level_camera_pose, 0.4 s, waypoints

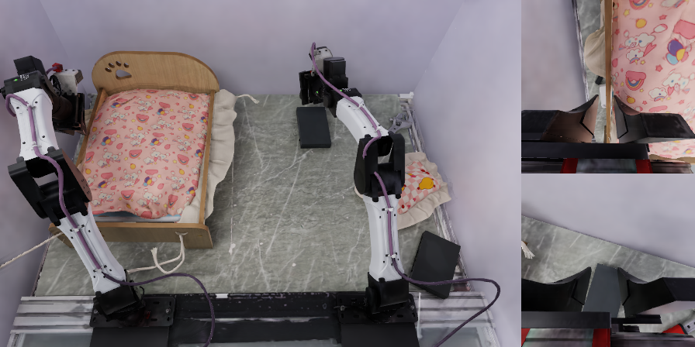R 184 856 829, -26 54 80, 95 -1 31, 54. L -484 802 620, 1 89 46, 100 -1 0, 31. Camera 969, 2 86 52, 100 -3 0
R546714457474554580595499531054 L379701405501589546600499500031

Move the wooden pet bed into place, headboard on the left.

R545722459477558578596500529054 L379701405501589546600500499031
